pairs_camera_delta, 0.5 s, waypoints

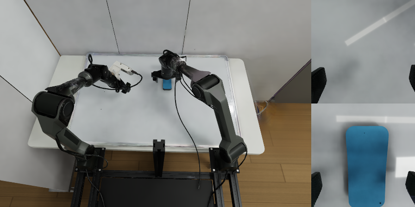R 62 -133 1085, 4 31 95, 100 -1 -4, 100. L -181 -94 977, 21 16 97, 85 45 -26, 99. Camera 938, -1 -47 -88

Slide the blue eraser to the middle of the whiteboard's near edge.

R: position x=+0 y=+1 z=+12 rotation rx=+0.4 ry=-0.1 rz=+0.3 | L: position x=+0 y=+0 z=+0 grip=+1
